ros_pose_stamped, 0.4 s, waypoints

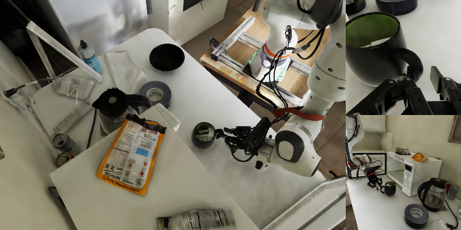R 401 34 65, 1 -87 -50, -100 4 -9, 30. Camera 812 92 922, -35 -29 -89, -64 77 0
pose: {position: {x: 0.4012, y: 0.0345, z: 0.0647}, orientation: {x: 0.583, y: -0.639, z: 0.376, w: 0.333}}
gripper: {position: 0.0302}

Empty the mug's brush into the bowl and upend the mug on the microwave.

pose: {position: {x: 0.4058, y: 0.0268, z: 0.0610}, orientation: {x: 0.579, y: -0.637, z: 0.389, w: 0.327}}
gripper: {position: 0.0000}
